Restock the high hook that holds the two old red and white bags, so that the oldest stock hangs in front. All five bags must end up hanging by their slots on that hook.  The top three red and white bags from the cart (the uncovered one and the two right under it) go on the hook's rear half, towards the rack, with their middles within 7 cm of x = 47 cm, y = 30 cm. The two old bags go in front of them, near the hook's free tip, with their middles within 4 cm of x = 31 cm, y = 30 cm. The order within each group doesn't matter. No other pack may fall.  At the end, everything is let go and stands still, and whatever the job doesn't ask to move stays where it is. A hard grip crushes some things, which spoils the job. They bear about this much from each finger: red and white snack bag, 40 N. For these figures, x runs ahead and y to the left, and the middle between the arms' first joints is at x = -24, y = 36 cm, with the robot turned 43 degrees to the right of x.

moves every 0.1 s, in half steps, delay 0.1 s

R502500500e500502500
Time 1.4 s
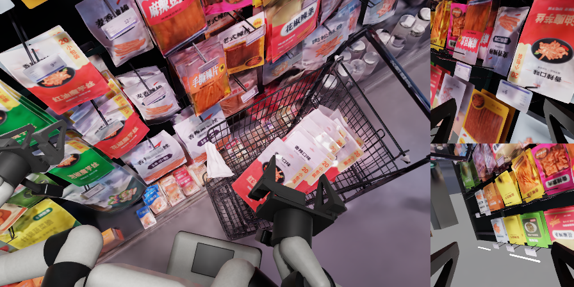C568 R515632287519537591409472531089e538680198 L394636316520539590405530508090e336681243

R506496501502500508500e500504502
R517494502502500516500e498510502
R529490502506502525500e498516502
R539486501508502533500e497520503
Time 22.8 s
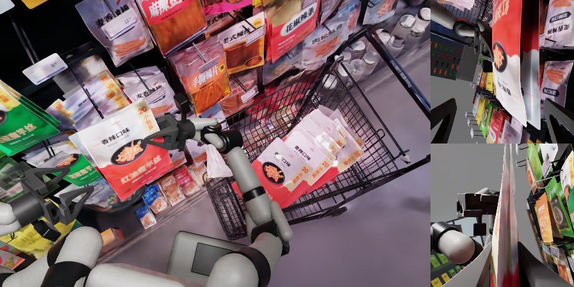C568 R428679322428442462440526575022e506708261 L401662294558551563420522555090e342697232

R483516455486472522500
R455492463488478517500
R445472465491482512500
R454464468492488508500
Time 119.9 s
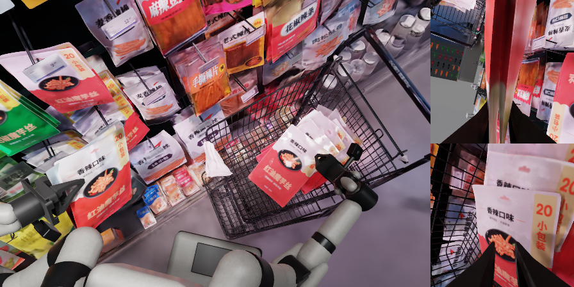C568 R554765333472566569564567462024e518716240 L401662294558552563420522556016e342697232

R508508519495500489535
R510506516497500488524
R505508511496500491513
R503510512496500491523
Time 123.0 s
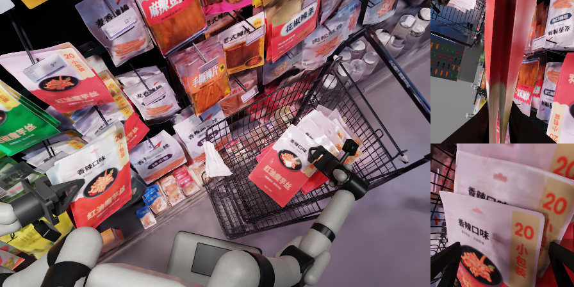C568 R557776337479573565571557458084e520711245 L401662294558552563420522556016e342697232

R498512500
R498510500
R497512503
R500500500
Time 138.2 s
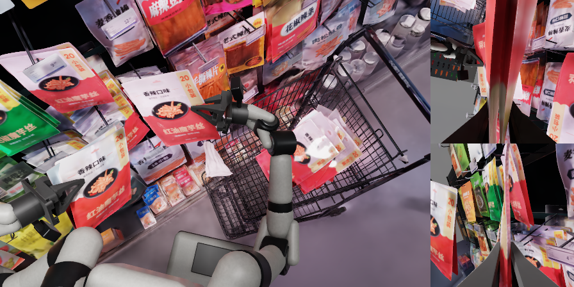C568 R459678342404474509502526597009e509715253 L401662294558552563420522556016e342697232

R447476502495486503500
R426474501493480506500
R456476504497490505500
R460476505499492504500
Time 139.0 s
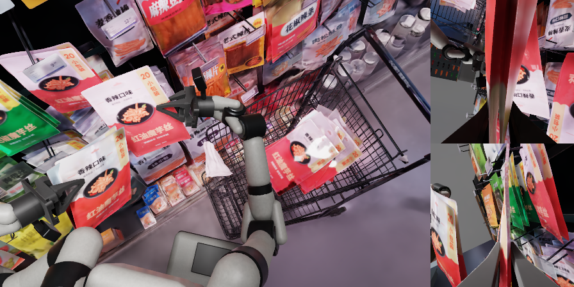C568 R436674341405470490479534592009e502710263 L401662294558552563420522556016e342697232

R478486501500496502500
R480488501
R486488501502498500500
R488488501
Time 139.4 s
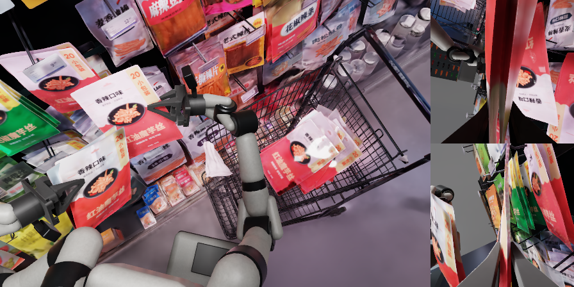C568 R432673341406469487476535590009e500709265 L401662294558552563420522556016e342697232

R488488503502498502500
R488488503
R488488501502498502500
R492488502
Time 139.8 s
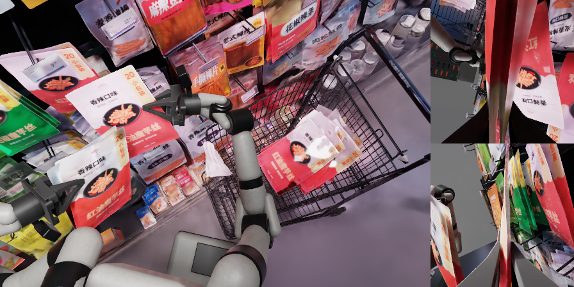C568 R428672341406469484473535590009e498708267 L401662294558552563420522556016e342697232

R497488503
R503490503
R503490503
R502490502
R502490502
R502490502
R502492502
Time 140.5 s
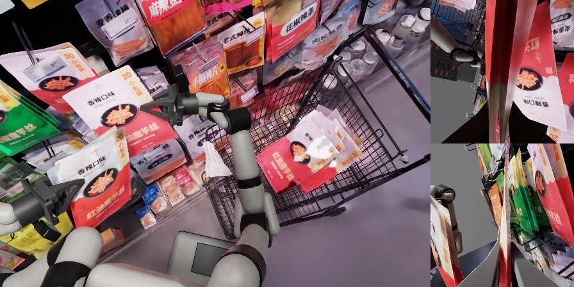C568 R427672340406469484473535589009e498708267 L401662294558552563420522556016e342697232

R502494502
R502496502
R502496502
R502498502
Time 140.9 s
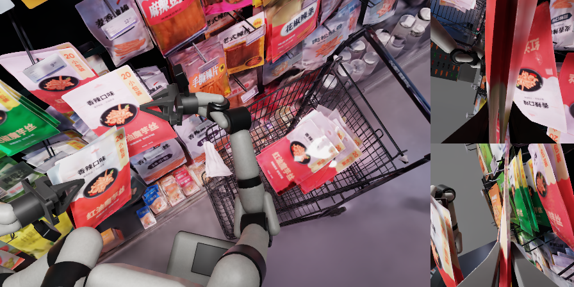C568 R427671340406469483472535590009e498708267 L401662294558552563420522556016e342697232

hold
hold
hold
R506490527500510508500
R513478555498522519500
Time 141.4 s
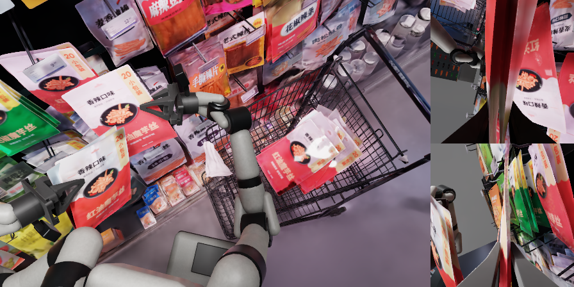C568 R428670341407468484473534590009e497708267 L401662294558552563420522556016e342697232

R510464551498520519500
R499460531499512515500
R495454513498502509500
R495448505
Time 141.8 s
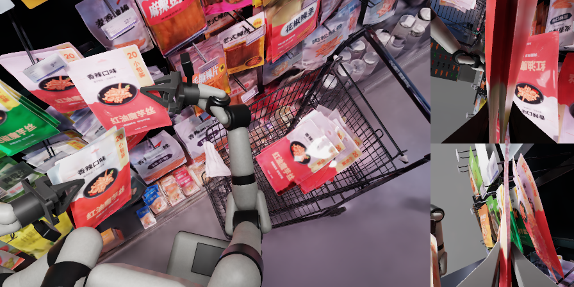C568 R429663350409458495480531593009e492708270 L401662294558552563420522556016e342697232

R503466495496482501500
R510484490496468501500
R492498483494472499500
R469500474493480497500
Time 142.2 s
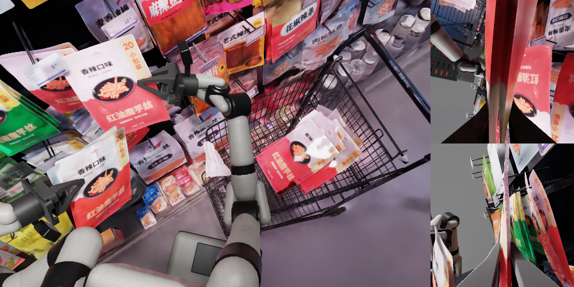C568 R430657349412455485469532589009e492703274 L401662294558552563420522556016e342697232

R445502465493488497500
R430500463493496497500
R451498474494498499500
R456500477494500499500
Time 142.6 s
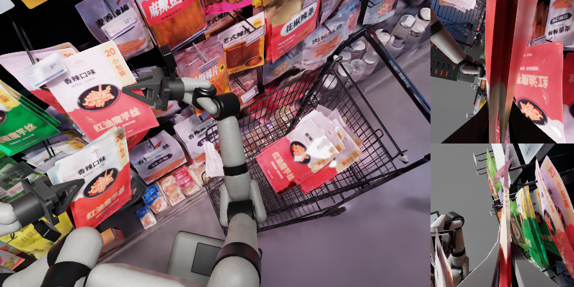C568 R420655344412456481464535586009e489703274 L401662294558552563420522556016e342697232

R453504482493504497500
R456502479
R461502484493500497500
R468502493493506495500
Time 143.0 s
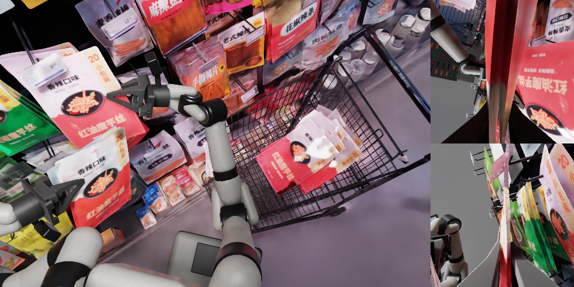C568 R412655341411456485466538586009e484706273 L401662294558552563420522556016e342697232

R464496486
R476498485
R482502492498500498500
R480504492498502498500
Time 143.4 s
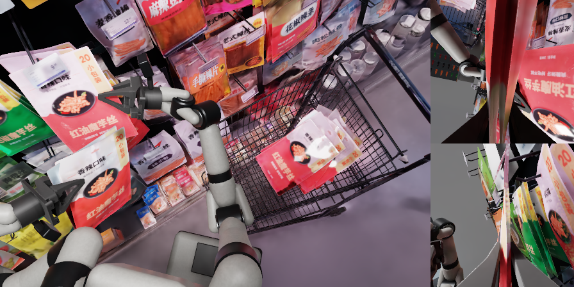C568 R408654340411457488469540586009e482708272 L401662294558552563420522556016e342697232

R477502489
R479502490498500498500
R482502492497502497500
R479502490
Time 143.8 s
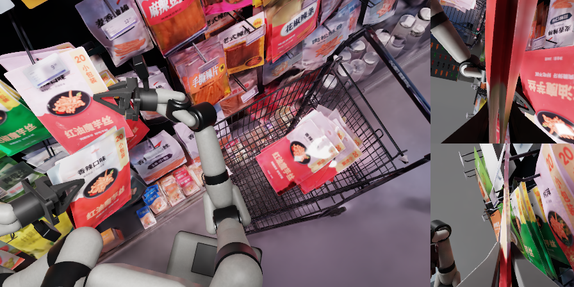C568 R405654339410457491472541587009e480708272 L401662294558552563420522556016e342697232

R479502490
R486504493
R493506495
R493506495
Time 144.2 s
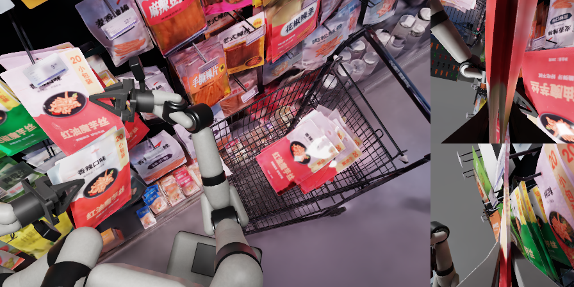C568 R403653339410457491472541587009e479709271 L401662294558552563420522556016e342697232

R493506495
R493506495
R493506495
R495506497
R498504498
R498504498
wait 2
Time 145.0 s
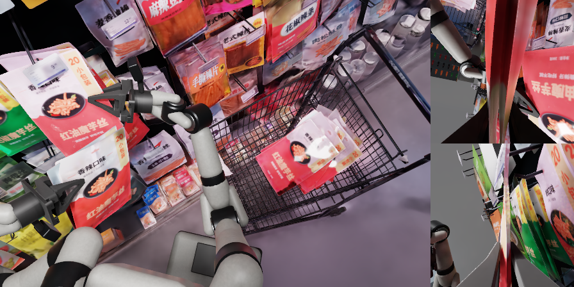C568 R402654338410458491472542586009e478709271 L401662294558552563420522556016e342697232

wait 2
R500506500
R498510500
R496512499500500498500
R495514503
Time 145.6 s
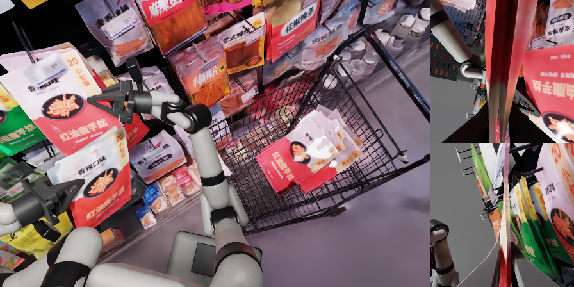C568 R402654338409459490472542586009e478709271 L401662294558552563420522556016e342697232

R495514507
R497510507
R497510507
R495510505
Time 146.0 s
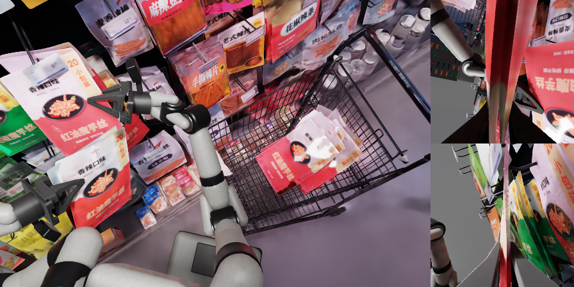C568 R401656339409459491473543586009e478709271 L401662294558552563420522556016e342697232

R497508505
R495508507502502502500
R494510510
R496508509504502501500
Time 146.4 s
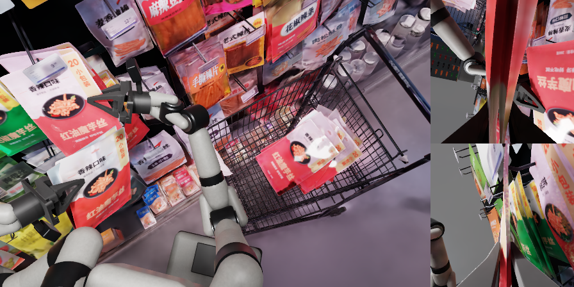C568 R400657340410458491472542587009e478709271 L401662294558552563420522556016e342697232

R496506509506502501500
R494506512506504501500
R494504510506502501500
R494502508506502501500
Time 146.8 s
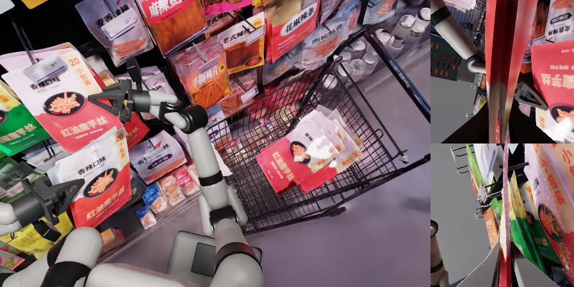C568 R399659342410458492474539588009e478709271 L401662294558552563420522556016e342697232

R494502510508502500500
R496502509508502500500
R497500505
hold
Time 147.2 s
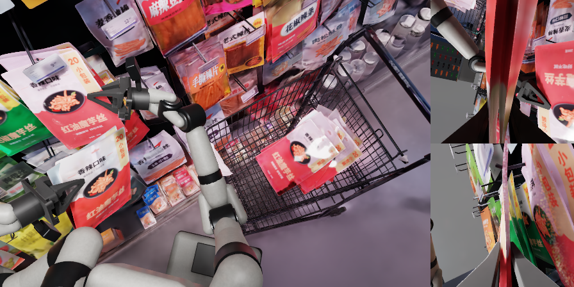C568 R398659344410458492475535590009e478708272 L401662294558552563420522556016e342697232

hold
hold
R497500505504500501500
R496502509509500502500
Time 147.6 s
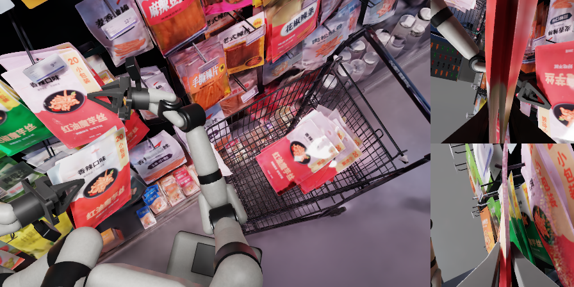C568 R398659344410458492476535591009e478707272 L401662294558552563420522556016e342697232

R494504512509502502500
R494504512509502502500
R494504512509500502500
R497504513509500502500
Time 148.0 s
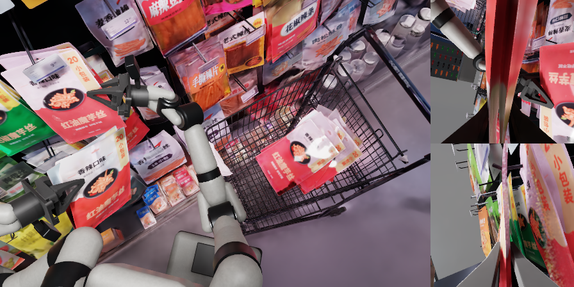C568 R397660346410457490476530592009e477706273 L401662294558552563420522556016e342697232

R498504511507502503500
R498506511507502503500
R499506513509502502500
R497506515509502502500
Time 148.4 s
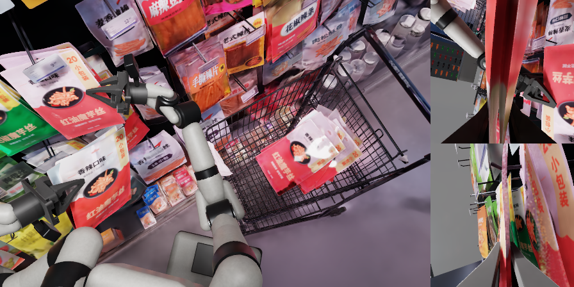C568 R396660348411456487475523594009e476705275 L401662294558552563420522556016e342697232

R498508517508502500500
R500508516508502500500
R500510518508502500500
R501508514
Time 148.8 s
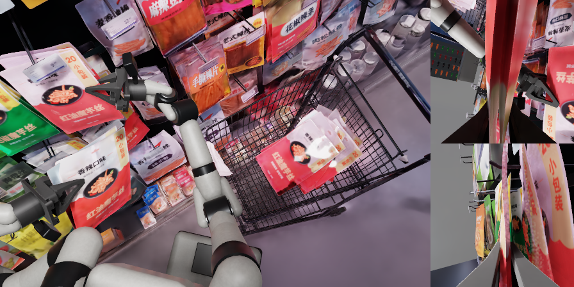C568 R395661350412456484475516596009e475702276 L401662294558552563420522556016e342697232

R503508512
R504508507
R504508509
R504508507
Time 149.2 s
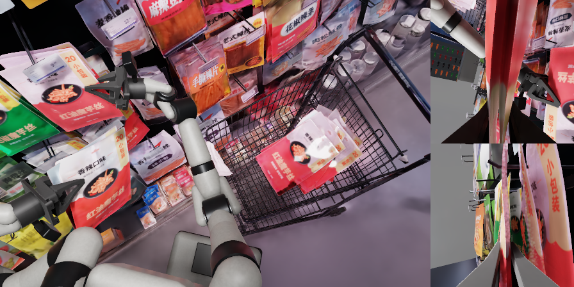C568 R395661350412456483475514596009e474701277 L401662294558552563420522556016e342697232

R506508507
R506508507
R505506505
R503504505
R503502503
R502502502
hold
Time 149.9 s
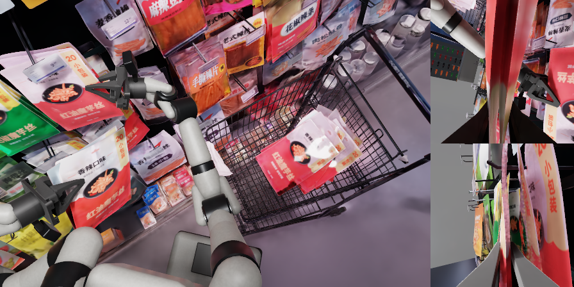C568 R395661351412456484475514596009e474701277 L401662294558552563420522556016e342697232

hold
R500500500500500502522
R500500500500500502522
R498500498502500500515
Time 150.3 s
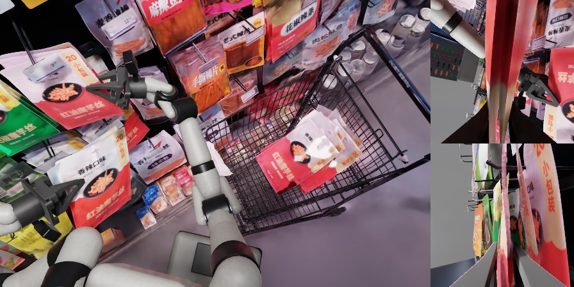C568 R395661351412456484476514596021e474701277 L401662294558552563420522556016e342697232

R497498497
R497498497
hold
hold
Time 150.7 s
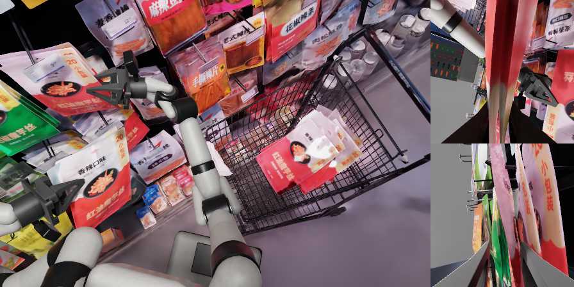C568 R395661351412456484476514596029e475701277 L401662294558552563420522556016e342697232

R525504502
R551510507
R574518510498500500500
R576524507496498501500
R548512501
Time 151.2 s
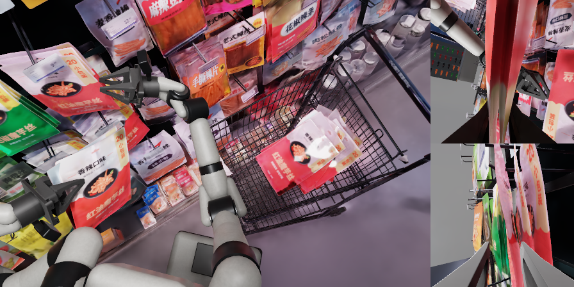C568 R405664353412456485477513596029e478703276 L401662294558552563420522556016e342697232

R544514488497494507500
R555516473496492511500
R567524470495492513500
R557544464491490514512
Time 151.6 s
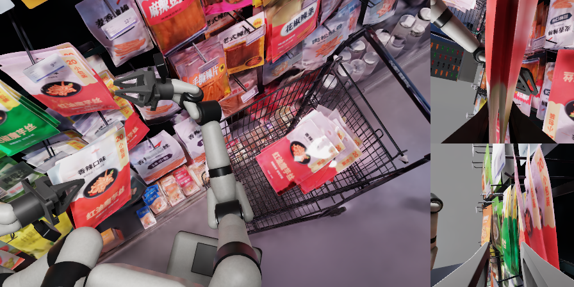C568 R415664350415451481472511595029e482706273 L401662294558552563420522556016e342697232

R540548450492488518512
R530546444492488518508
R515548439492488518518e519540450
R507548439494488518517e517536451
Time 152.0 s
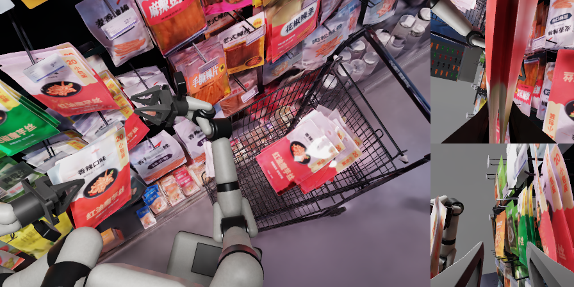C568 R423673341423440478465512593044e484715265 L401662294558552563420522556016e342697232

R502552438494488518510
R506532462494492512500
R499532459494490512515
R500532447495488515515
